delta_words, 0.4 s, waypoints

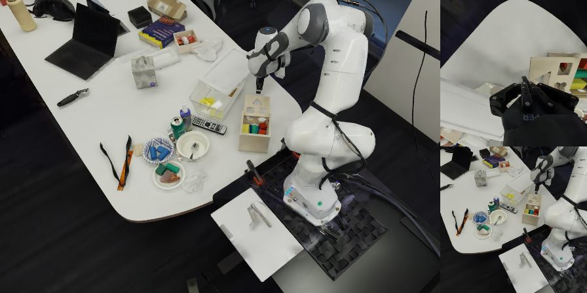R 189 1130 1076, 0 100 -2, -13 -2 -99, 0. Camera 1274, 0 83 55, 100 0 0

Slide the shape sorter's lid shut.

R left 5 down 14 near 31 tipaway 1 ccw 1 close 1
